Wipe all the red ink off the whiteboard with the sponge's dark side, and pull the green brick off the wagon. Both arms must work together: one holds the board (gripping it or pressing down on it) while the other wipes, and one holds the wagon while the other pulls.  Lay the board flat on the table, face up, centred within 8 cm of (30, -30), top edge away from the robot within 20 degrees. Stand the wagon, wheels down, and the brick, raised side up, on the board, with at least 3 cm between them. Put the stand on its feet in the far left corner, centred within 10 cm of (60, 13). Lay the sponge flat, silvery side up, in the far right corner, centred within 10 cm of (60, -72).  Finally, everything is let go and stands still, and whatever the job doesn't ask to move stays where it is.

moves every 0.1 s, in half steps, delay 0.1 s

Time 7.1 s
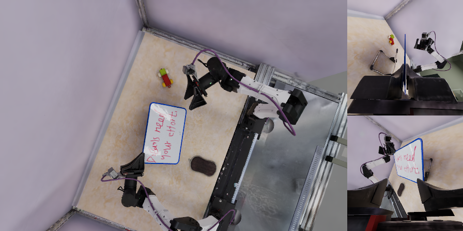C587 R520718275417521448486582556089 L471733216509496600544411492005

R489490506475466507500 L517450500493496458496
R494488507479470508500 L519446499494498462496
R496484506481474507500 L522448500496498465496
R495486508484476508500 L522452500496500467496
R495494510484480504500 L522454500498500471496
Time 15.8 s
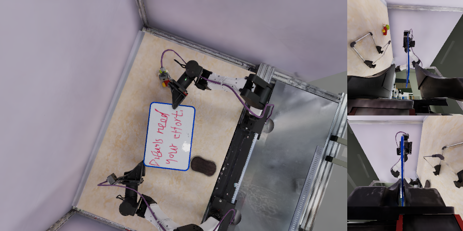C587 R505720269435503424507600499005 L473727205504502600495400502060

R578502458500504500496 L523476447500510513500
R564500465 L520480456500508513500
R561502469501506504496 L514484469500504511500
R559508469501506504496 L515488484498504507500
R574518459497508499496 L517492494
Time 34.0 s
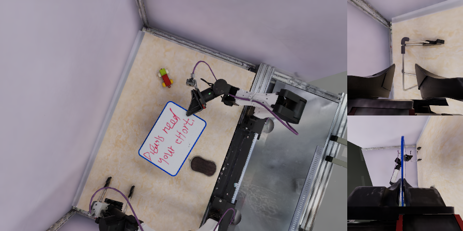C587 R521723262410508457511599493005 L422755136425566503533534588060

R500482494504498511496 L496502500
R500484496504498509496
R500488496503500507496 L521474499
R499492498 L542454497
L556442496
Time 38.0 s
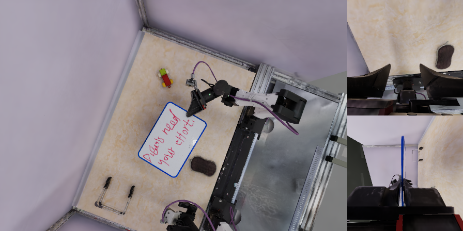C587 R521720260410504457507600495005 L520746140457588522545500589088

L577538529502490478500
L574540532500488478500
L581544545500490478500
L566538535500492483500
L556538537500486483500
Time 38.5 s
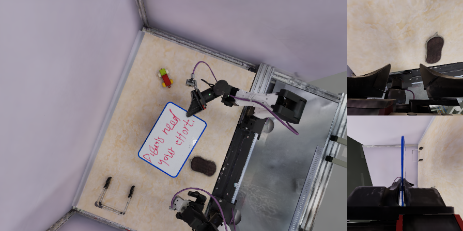C587 R521720260410504457507600495005 L533751151467591526547492588088

L550540541501486485500
L556546554500488483500
L548540542500490487500
L542540544500488487500
L539540547500488489500
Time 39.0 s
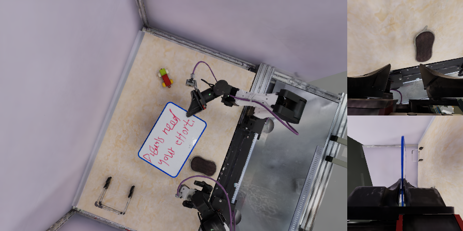C587 R521720260410504457507600495005 L542757161474593527545487588088

L544540556502490489500
L538538545500492489500
L531534537501490491500
L525530531500492494500
L523528528500494494500
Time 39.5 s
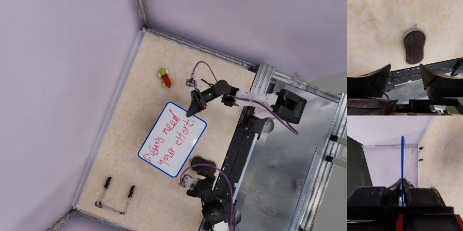C587 R521720260410504457507600495005 L548762173479593529542482589088

L521528522498494494500
L518522515498494494500
L517518511499496496500
L515514507
L515514505
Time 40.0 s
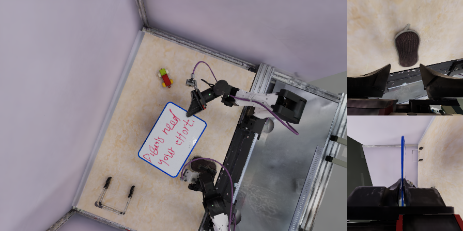C587 R521720260410504457507600495005 L551765179481593530540479589088

L514514503496498495500
L514514503496498495500
L511510500
L512506498
L511502494
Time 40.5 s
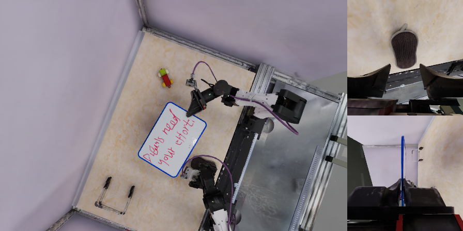C587 R521720260410504457507600495005 L552768181481594530539479590088

L510500492
L509502490
L509502490
L509502490
L509502490
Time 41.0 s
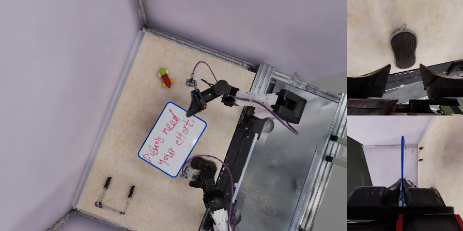C587 R521720260410504457507600495005 L553768182481593530539478590088

L507502489
L504500492
L502500495
hold
hold
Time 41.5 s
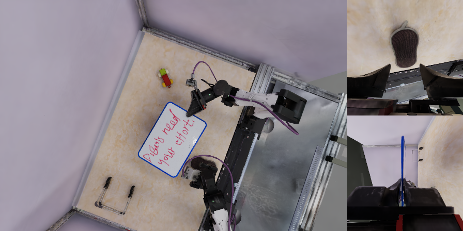C587 R521720260410504457507600495005 L554768181482594528539480590088

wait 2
L496512523508500504500
L493526545517500504500
L493538539512500504500
L496548518503502503500
L497544503
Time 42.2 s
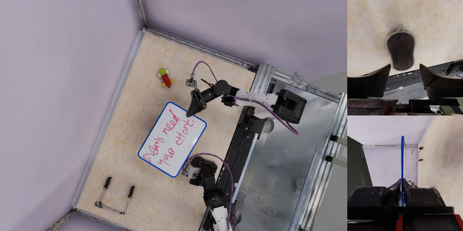C587 R521720260410504457507600495005 L553770184482593532539477589088

L496536500
L495536498498502501500
L493536494
L494532489496500500500
L496526484494500500500
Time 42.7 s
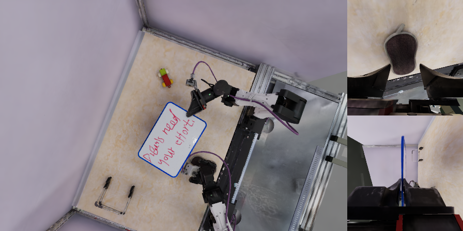C587 R521720260410504457507600495005 L553775184482593531539478589088

L501518497
L505516509
L504514509
L500508513
L495502515
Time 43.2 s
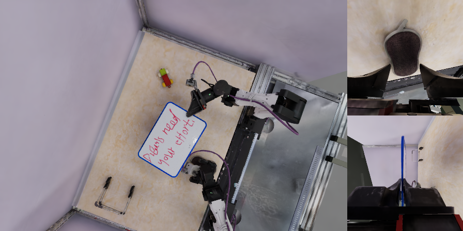C587 R521720260410504457507600495005 L555778183484595527539481590088

L491504516496496506500
L491508516489494511500
L489510517481494513500
L488512509478492515500
L485512501476490515500
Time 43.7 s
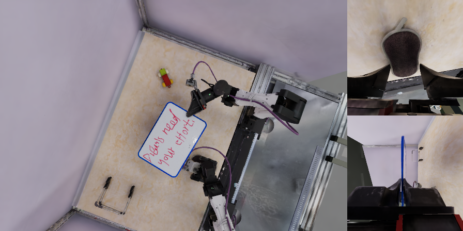C587 R521720260410504457507600495005 L555779186482596523539485591088

L485512495476490515500
L485514493478490515500
L487514494481492511500
L486512492486494509500
L486510492490494508500
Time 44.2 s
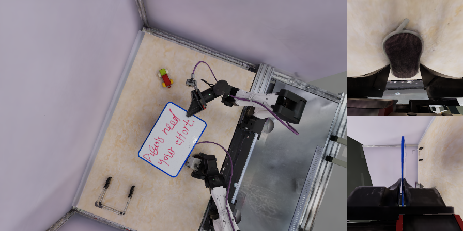C587 R521720260410504457507600495006 L555780187477597511536497593088

L488508492495496508500
L489508493495496508500
L488508496495498508500
L487508494495498508500
L490508495496498506500
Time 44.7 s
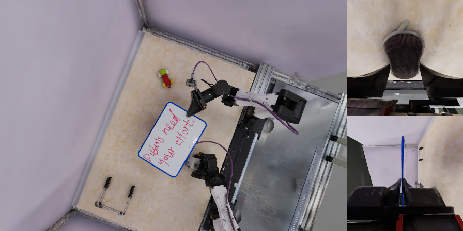C587 R521720260410504457507600495006 L555780187476597510535499594088

L489508493496500506500
L489508493496500506500
L491508493
L491506493
L491506493
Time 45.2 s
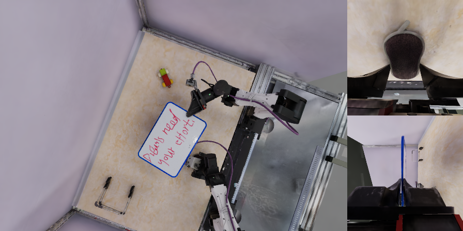C587 R521720260410504457507600495006 L555780187475596509534500594088

L491506493
L493506494
L495506493
L495506493
L496506495
L496506495
L496506495
L495506493
L495506493
L495506493
L496506495
R502500499500500500505 L495506493498500501495
L495506493498500501495
L495506493498500501495
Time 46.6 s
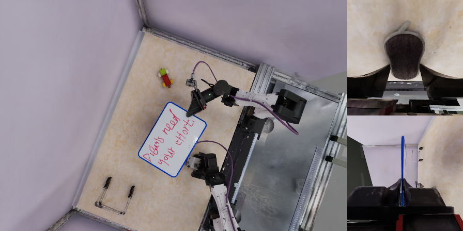C587 R521720260410504457507600495006 L554781187474596509534501594086

L500506494498502501490
L500506494498502501495
L502506493497502499490
L501506491497502499495
L501506491497502499495
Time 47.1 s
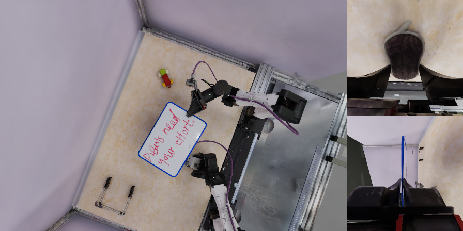C587 R521720260410504457506600495006 L554781187474596509534501594082

L501478491497502499495
L501448491499502498505
L493424477507500497500
L490402467519498495500
L481392460540496492500
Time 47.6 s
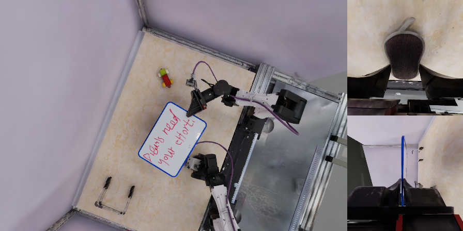C587 R521720260410504457506600495006 L553778185472596508534502594082

L481404443546496487500
L496440448535502485500
L499448458538506482500
L500446466544508479500
L492440462554508478500
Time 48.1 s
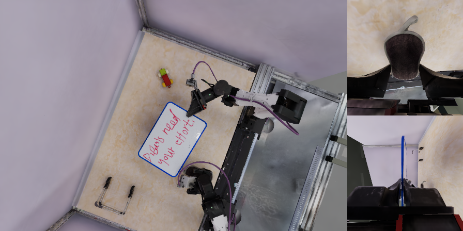C587 R521720260410504457506600495006 L546765175471592525526482595082

L484426468563506481500
L486426480566512484500
L491430486566518484500
L490432495569522485500
L489428504572524488500
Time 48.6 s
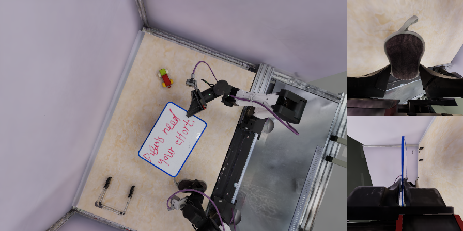C587 R521720260410504457506600495006 L536756165472583547511454588082

L488424513576524491500
L484420521577524495500
L477416530578522498500
L468412533582520501500
R510528492506496498500 L465410537579518507500
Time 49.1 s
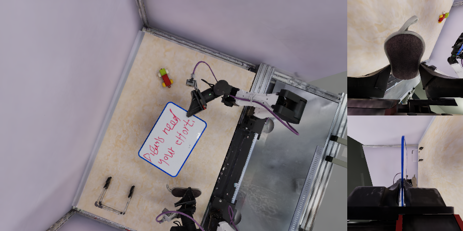C587 R521720260410504457506600495006 L528750162476567570501428570082

R520556484511492496500 L462408536574516511500
R525570480513490495500 L470410535567516513500
R526580478518486496500 L472416534564514510500
R526582473518484497500 L475422531560512507500
R526580471518482497500 L478426527556510507500
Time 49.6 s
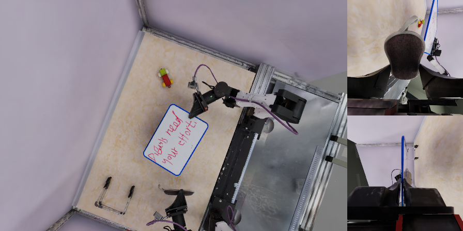C587 R524730259411510455511599499006 L518745166476546586499412547082

R531584469518480497500 L479426525551510506500
R532584465521478499500 L483426523548512508500
R532578465519478499500 L486430520544512509500
R531580463519478499500 L490432519541514508500
R528574466517480500500 L496434517538514509500
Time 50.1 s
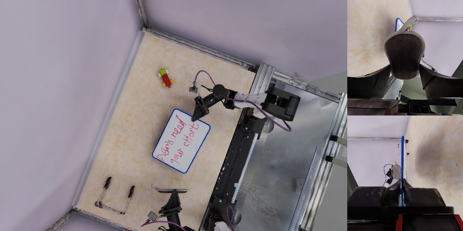C587 R529745255415519451517598509006 L511741170472529591494404529082

R527566469516480503500 L499436515534516511500
R520548473512482504500 L509440514528518513500
R514538480508484505500 L511444513526518514500
R509532484505486507500 L513448512524518512500
R509532484502488506500 L513452512521518511500
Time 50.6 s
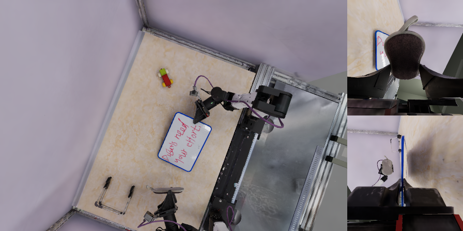C587 R532756253417524449518597517006 L505738172468517593493402516082

R511530483501488504500 L517454511519518512500
R511522483501488504500 L523456511516520513500
R511518485501490502500 L524458512516520513500
R511514485500490500500 L522460513517520511500
R511514485499490498500 L521464516517520511500
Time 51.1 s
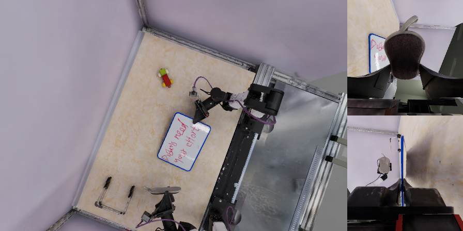C587 R532759252417523448516597518006 L502736173466510594493401508082

R511514485499490498500 L520464514517520511500
R511514485499490498500 L524464512513520512500
R511512485499490498500 L529462508509518514500
R510510488499492498500 L533466507506518515500
R507506491 L533470507505518513500
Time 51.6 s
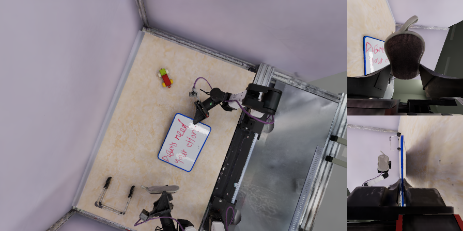C587 R533760251419523447515597518006 L500734174467505594492400502082

R505504496 L534474506502518512500
L534476506502518512500
L532480505502518510500
L527482503501514508500
L520488501500510506500
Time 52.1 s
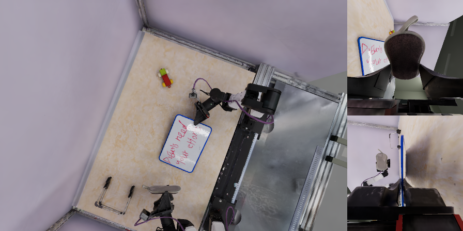C587 R534760250420523445514597519006 L502732174471502596495400501082

L511492500501506504500
hold
hold
L496506500
L494508500
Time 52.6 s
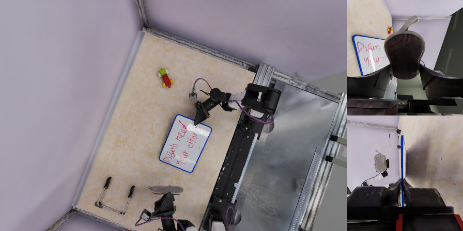C587 R534760250420523445514597519006 L504730174475500597499400500082

L494508500
L494508500
L496506500
L496502501
hold
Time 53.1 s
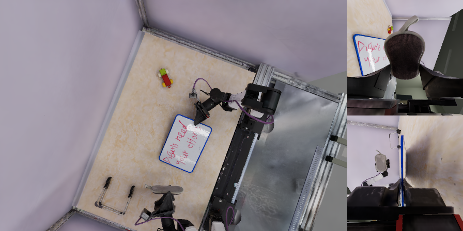C587 R534760250420523445515597519006 L504731174475501597498400500082

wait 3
R500506500
R498512501
R498518501
R498520501
R497512497516500496523
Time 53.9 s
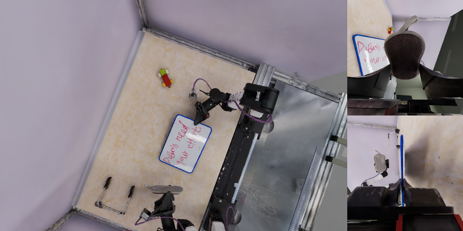C587 R534762250420524444517597518006 L504731175475501597498400500082

R494504496534500494523
R491504493549500488536
R485506495557502487519
R485526495561504479530
R490546497560506473518
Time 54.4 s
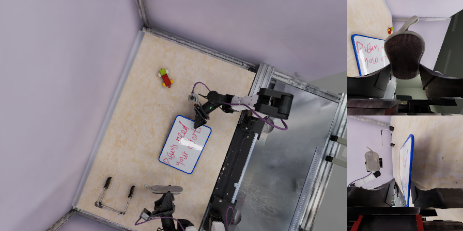C587 R533761247422536448519591536047 L504731175475501597498400500082

R494550500558506472523 L512500527500506500500
R492542507556506477512 L523500556498512501500
R490530512549508484508 L528500570498514501500
R492518531540508492500 L526500576498514501500
R496506546529506498500 L518498577499512503500
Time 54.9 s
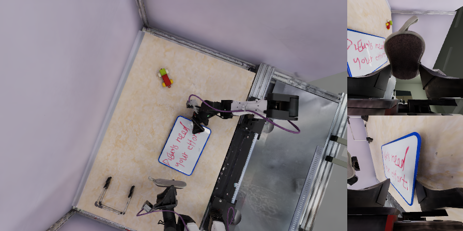C587 R535770244431562462532573560072 L509732182483501598496400501082

R494494553522506502500 L512494572500510504500
R492480554514504508516 L510494577500512506500
R491470555508504510516 L510492579500512506500
R491466550505502509512 L509492576501510508500
R488448524496502508500 L509490576501510508500
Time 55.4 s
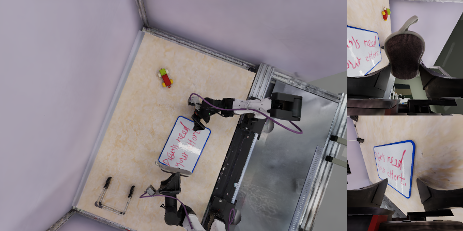C587 R537771251432566469535567565087 L516732197494502600494400502082

R479424495488500509500 L508490574501510508500
R472402476481500511500 L509490576501510508500
R475416479482500509500 L504492556503508507500
R477418472477502507500 L504492556502508506500
R480420465473502502500 L505492560502508506500
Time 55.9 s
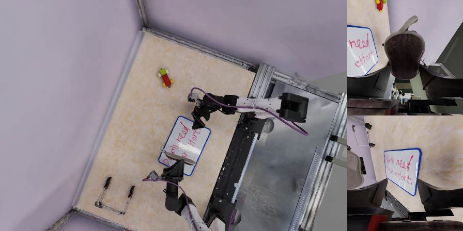C587 R534760252428561466532573561087 L521733210504502600495400503082

R475408456469502503500 L513486574503512507500
R477418466474502505500 L510486560503510507500
R473414463473504508500 L500490534503504507500
R475416460468504506500 L488492513502498506500
R470406454464504507500 L485492506503498507500
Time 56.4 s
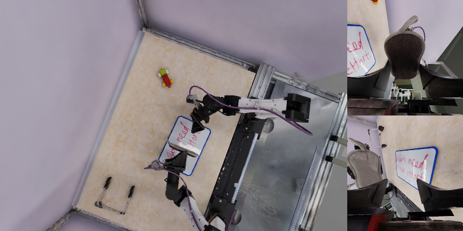C587 R531749246428555458533581549087 L524733219510502599495400503082

R464398449461506510500 L487490505503498507500
R461402453462506512500 L489490504503498507500
R460408457465506515500 L489490504503498507500
R464418466471506515500 L489490504503498507500
R464428473474506516500 L491492504
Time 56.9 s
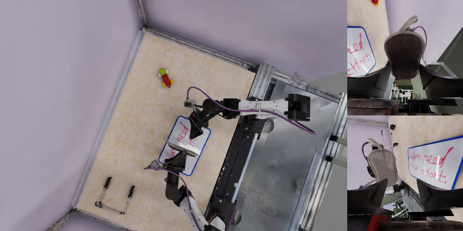C587 R528738237427546449534589531087 L523732219510502600496400503082

R465438475476506515500 L494496500
R466444477478504515500
R471452479481504513500
R474460482483504513500
R477462483485504512500
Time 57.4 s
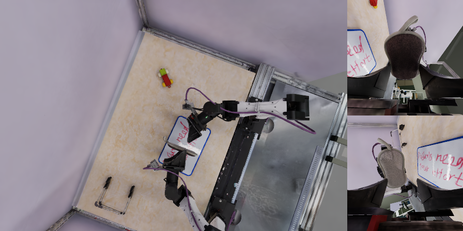C587 R525732233425537446531593520087 L523732220509502600498400502082

R477466483485504512500
R477472485486504509500
R481478490490504508500
R483482496494504507500
R487486499496504506500
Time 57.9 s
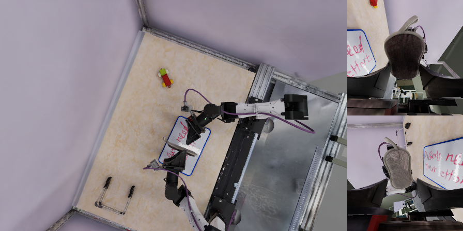C587 R523729230424531443529595513087 L523732220509502600498400502082

R487488500498504505500
R487488500498504505500
R489490500498504507500
R489490500500504506500
R492492501
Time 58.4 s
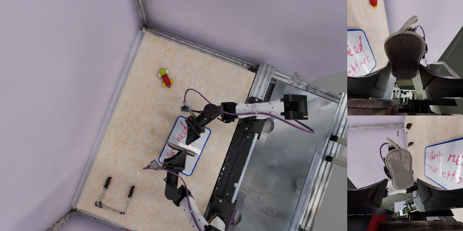C587 R522728230423529443528595511087 L523732220509502600498400502082

R494496502
R497500503
hold
hold
hold
